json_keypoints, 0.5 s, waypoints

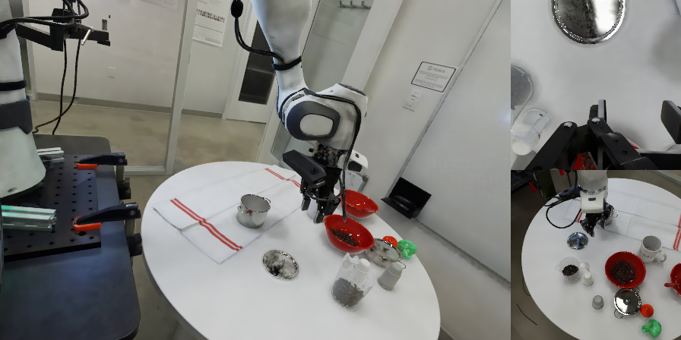R 653 -138 124, 10 -1 -99, 8 100 -1, 55. Camera 132 -523 490, 55 72 -42, 84 -48 26
{"arm": {"points": [640.8, -136.4, 243.5, 649.8, -175.5, 124.4, 655.7, -100.7, 123.9]}}

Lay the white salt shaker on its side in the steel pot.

{"arm": {"points": [713.0, -273.9, 238.7, 728.1, -312.3, 120.0, 733.9, -237.7, 120.2]}}
